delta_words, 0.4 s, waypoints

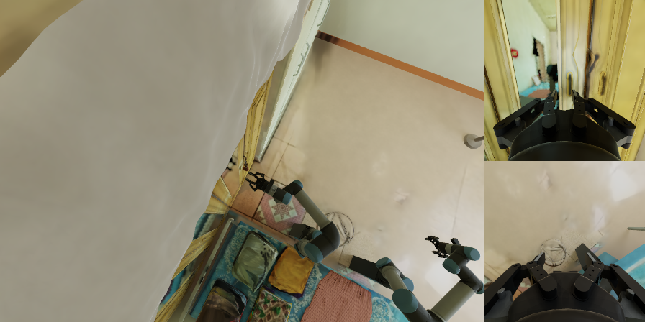R 1386 1597 -209, 2 100 3, 34 2 -94, 85. L 51 1328 251, -86 0 51, 51 0 86, 34. Camera 1927, 0 97 26, 100 0 0

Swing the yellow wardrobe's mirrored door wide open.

L left 33 away 43 ccw 13 close 1
